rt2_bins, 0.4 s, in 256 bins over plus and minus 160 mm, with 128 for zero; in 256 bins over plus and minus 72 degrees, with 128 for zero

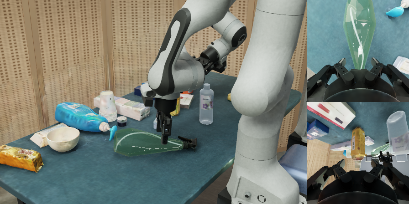R 514 -98 175, 26 85 -45, -96 28 -1, 85. L 349 256 66, 7 7 -100, 79 -62 1, 85. Camera -382 1086 654, 63 -68 -38, -73 -68 0

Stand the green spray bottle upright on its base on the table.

0 128 128 128 128 128 128 0 128 128 115 128 128 128 0
